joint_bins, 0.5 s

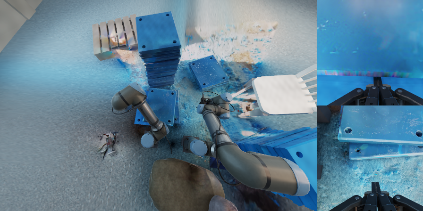R joints -90 -88 -132 -52 111 -93, 377 -251 386, -2 37 -93, 100 4 0, 1. L joints -47 -136 -118 -27 77 134, 471 381 113, 0 -31 -95, -100 0 0, 0. Camera 75 74 1317, 29 9 -95, 12 -99 -6

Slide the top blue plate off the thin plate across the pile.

128 128 128 128 128 128 0 126 128 127 128 126 127 1
